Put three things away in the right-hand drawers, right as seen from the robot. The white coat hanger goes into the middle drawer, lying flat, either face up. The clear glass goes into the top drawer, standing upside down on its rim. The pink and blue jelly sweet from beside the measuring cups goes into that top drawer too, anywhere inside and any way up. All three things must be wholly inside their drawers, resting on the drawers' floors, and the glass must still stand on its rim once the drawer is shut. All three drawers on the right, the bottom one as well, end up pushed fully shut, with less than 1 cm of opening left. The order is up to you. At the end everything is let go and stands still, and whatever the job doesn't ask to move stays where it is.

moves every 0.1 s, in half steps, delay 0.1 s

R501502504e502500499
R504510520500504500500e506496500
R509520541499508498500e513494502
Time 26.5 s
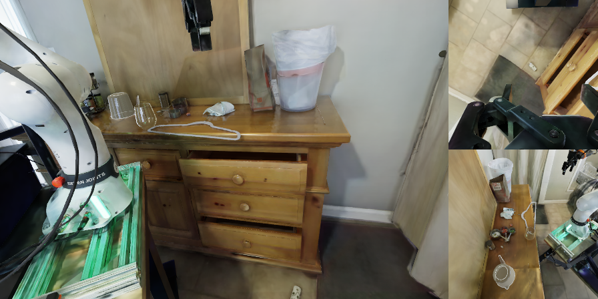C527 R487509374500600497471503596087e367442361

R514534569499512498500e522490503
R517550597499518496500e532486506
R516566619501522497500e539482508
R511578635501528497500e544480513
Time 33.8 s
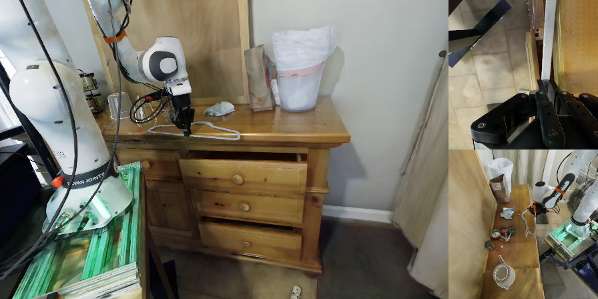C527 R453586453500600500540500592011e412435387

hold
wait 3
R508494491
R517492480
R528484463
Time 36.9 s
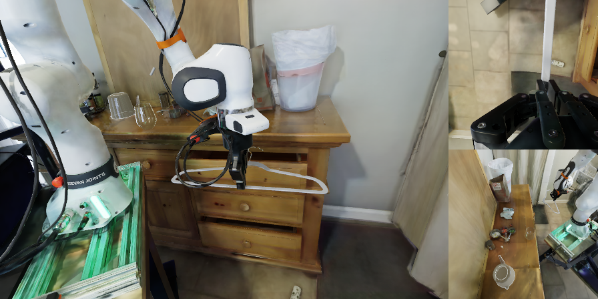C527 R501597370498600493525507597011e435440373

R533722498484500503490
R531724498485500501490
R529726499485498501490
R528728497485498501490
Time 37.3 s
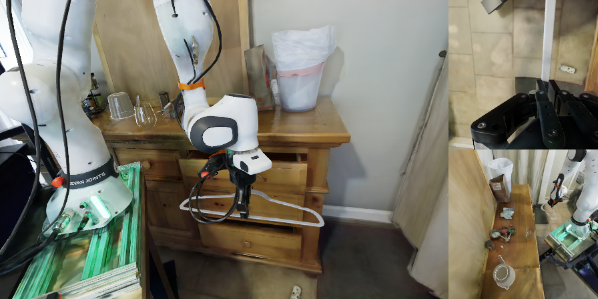C527 R501625371496599488525513596011e461459381

R527728498485498501490
R527728498487498500490
R525728498487500498490
R524722503489500497490
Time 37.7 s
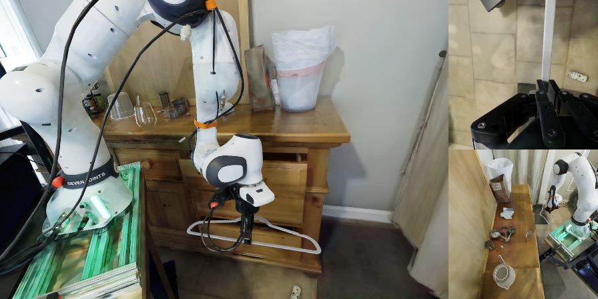C527 R502653370493598482524519595011e476485390

R521716508491500497490
R522706516492500496490
R522696522496500495490
R520688527
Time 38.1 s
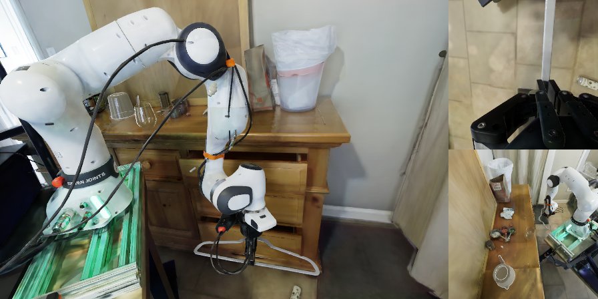C527 R503680371492597477523524594011e481512396

R516682530
R514662535
R514646544
R517606558
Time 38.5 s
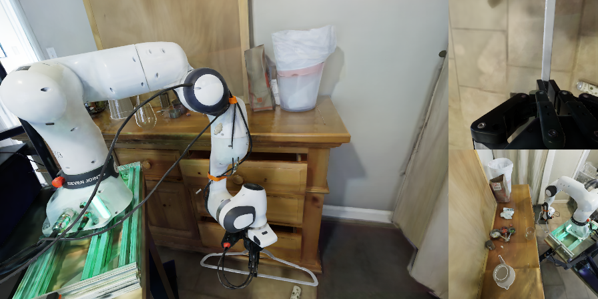C527 R505701375493597477523524594011e479533397

R521574571
R514546556
R507530535
R498524513
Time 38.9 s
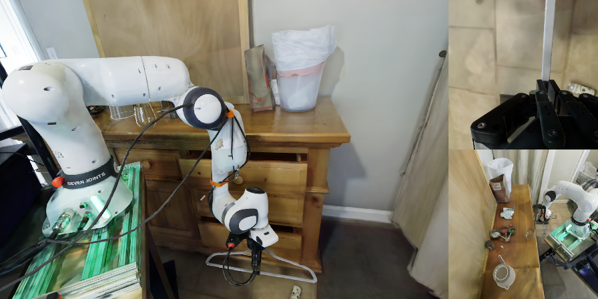C527 R508710383494597478523523595011e475542398

R492522503
R492522501
R494520502
R494516502
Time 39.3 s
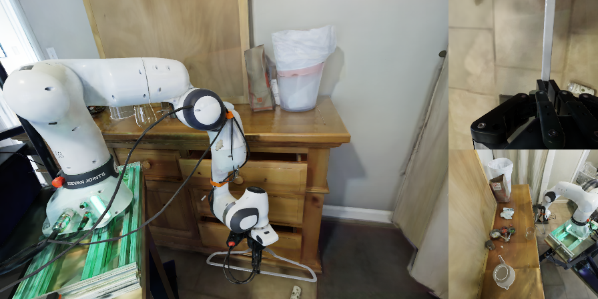C527 R509711384494597477524523594011e474544399

R496508501
hold
R500496500
R500494500
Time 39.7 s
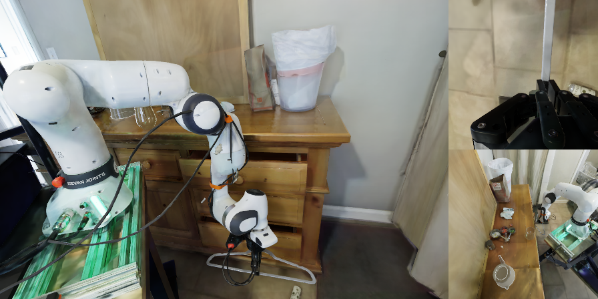C527 R508713384494597477524524594011e473546399

R500494500
R500494500
R500494500
R500494500
R500494500
R500494500
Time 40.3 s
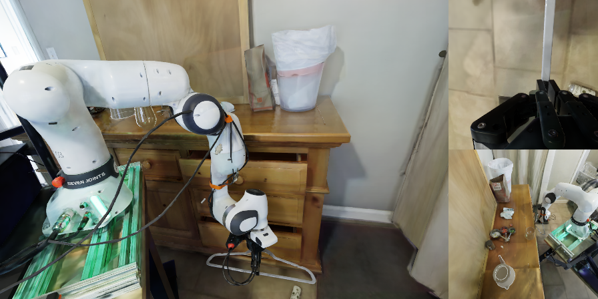C527 R508713385494597477524524594011e473546399

R500494500
R500494500
R500494500
R498496501
R498496501
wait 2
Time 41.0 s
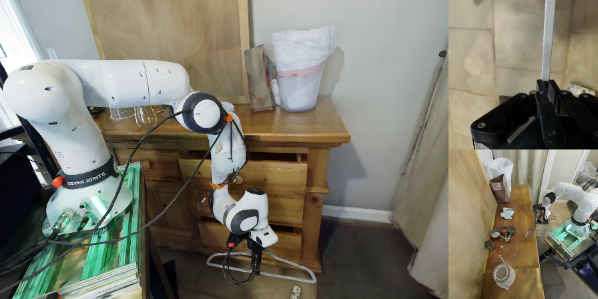C527 R508713384494597477524524594011e474545399

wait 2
R499502504
R501502510
R502502514
R504502520
R506502525
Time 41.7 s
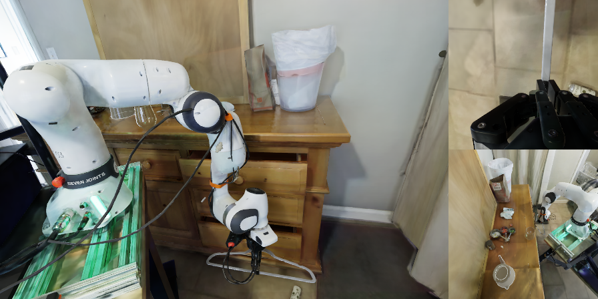C527 R508712385494597477524524594011e474545399

R507502527
R510502530
R511502532
R511504532
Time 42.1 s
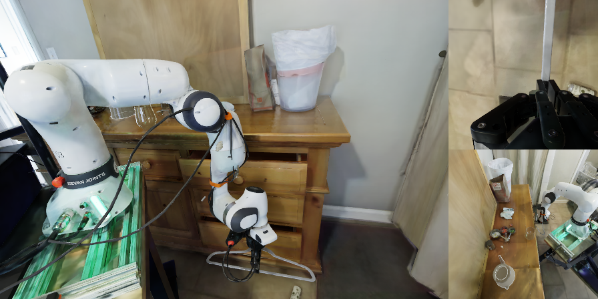C527 R508712386494597476524524594011e473545400

R513506534
R514506535
R514508535
R513508538
